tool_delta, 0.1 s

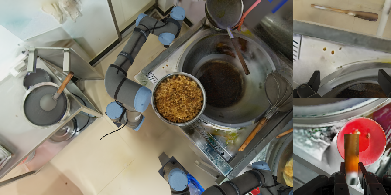R 758 1197 -326, 17 98 -5, -30 1 -95, 21. L 167 1113 602, 1 100 0, 58 -1 81, 87. Camera 1380, 0 98 19, 100 0 0

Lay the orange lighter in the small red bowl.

R506523598500500500479 L500500500500500500501
